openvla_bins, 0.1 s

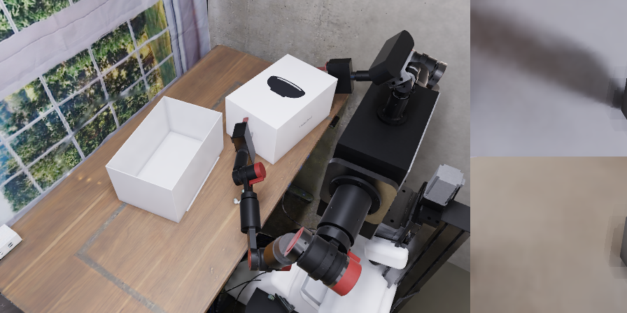R 341 -342 1665, -86 -8 50, 25 78 57, 63. L 48 -110 1475, 13 -61 78, -25 -78 -57, 62. Camera 1190, 0 -65 -76

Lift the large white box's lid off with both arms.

128 128 129 128 128 128 226 127 129 128 128 128 128 224
